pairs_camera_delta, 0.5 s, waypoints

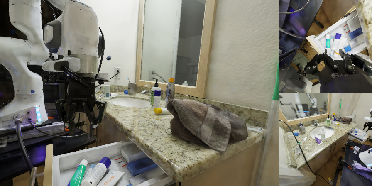R -168 115 402, -6 99 14, 100 6 -1, 55. Camera 208, 6 -99 -14

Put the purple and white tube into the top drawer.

position x=+1 y=-89 z=+1 rotation rx=+0.1 ry=+0.1 rz=-0.2
